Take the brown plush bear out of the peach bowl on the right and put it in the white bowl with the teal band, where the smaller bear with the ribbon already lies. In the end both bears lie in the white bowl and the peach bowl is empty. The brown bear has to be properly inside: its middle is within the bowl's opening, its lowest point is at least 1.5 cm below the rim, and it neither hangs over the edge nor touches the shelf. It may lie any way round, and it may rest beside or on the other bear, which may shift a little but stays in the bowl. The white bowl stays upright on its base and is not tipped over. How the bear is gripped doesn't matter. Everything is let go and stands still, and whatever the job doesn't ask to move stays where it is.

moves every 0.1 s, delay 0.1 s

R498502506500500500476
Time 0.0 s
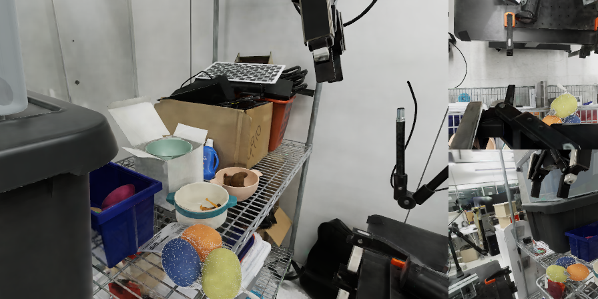C522 R540511341523595478450492414089e609407280

R495504511500500500476
R489511526501500501480
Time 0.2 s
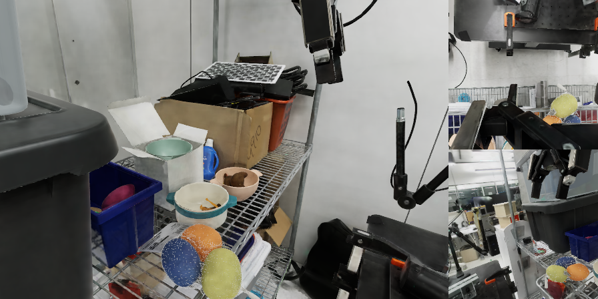C522 R540511341523595478450492414074e608407281

R483516541502500502491
R477525558504500504500
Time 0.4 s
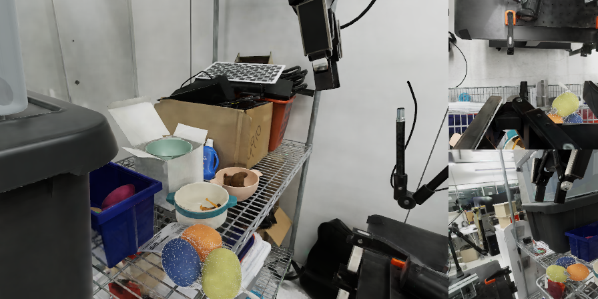C522 R538513344522595479449493414064e606408283

R472532570505500505500
R470538576507500507500
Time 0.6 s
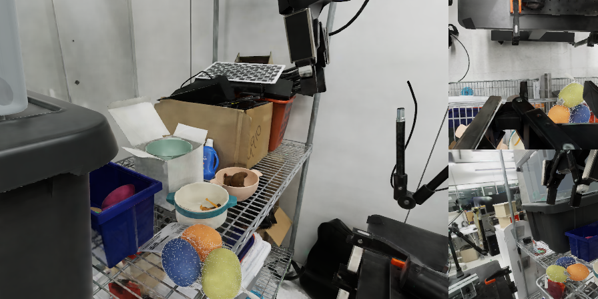C522 R535517353519596481449493415064e602410287

R468542578508500508500
R468545576509500509500
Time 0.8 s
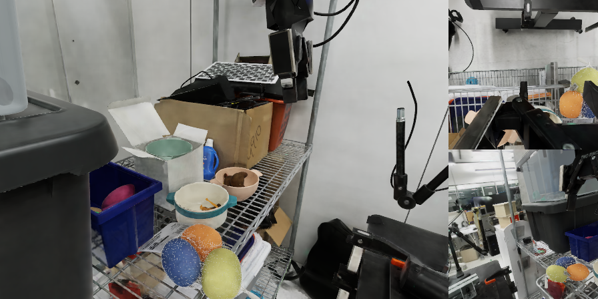C522 R531523364515598485448495415064e598413292

R467546574509500510500
R467549571509500510500
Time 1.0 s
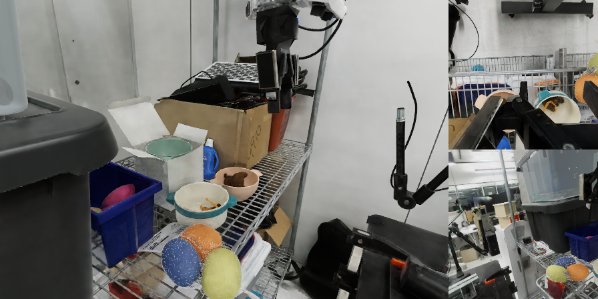C522 R527530374511599490448497415064e593417298

R468551570508500510500
R470551563507500508500
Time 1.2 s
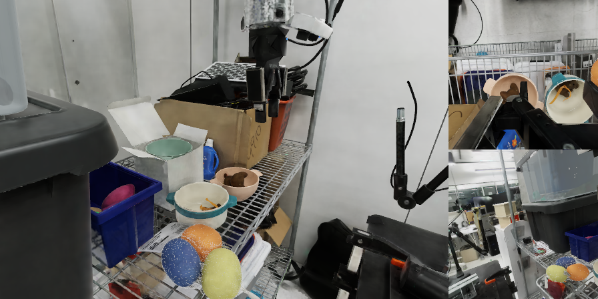C522 R522539386505600496447499415064e588422304

R473551558505500506500
R477545548503499504500
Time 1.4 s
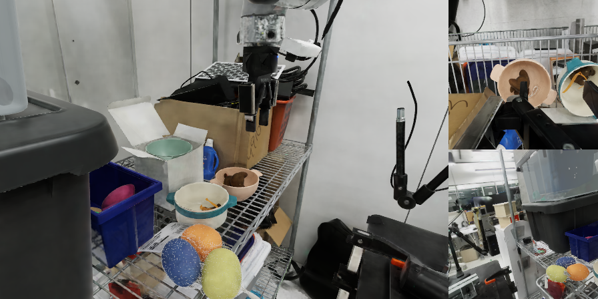C522 R520545392503600498446500416064e585427308

R479540540502499503500
R483530530
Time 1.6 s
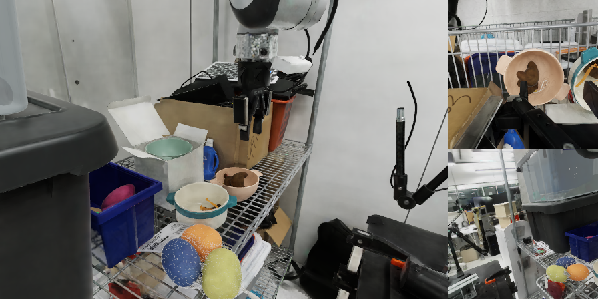C522 R518553398502600500446501416064e581433313

R486522522
R489512514
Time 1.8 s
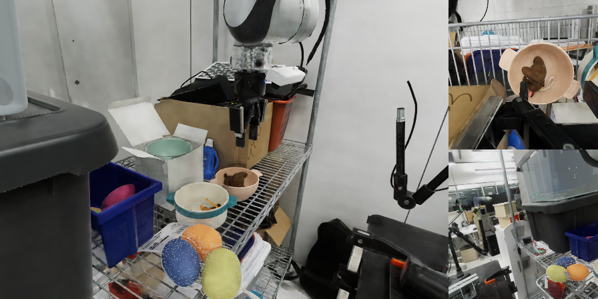C522 R517556400502600500446501416064e580436315

R492505510
R493501507
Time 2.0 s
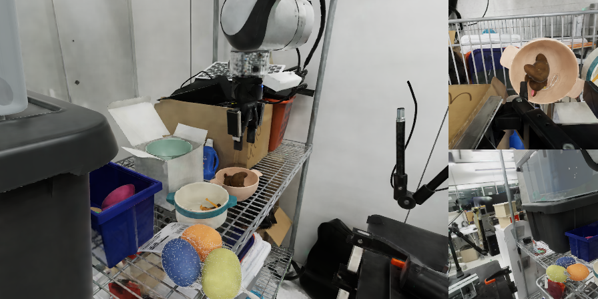C522 R516557401502600500446501416064e579437316

R495499505
R496499504
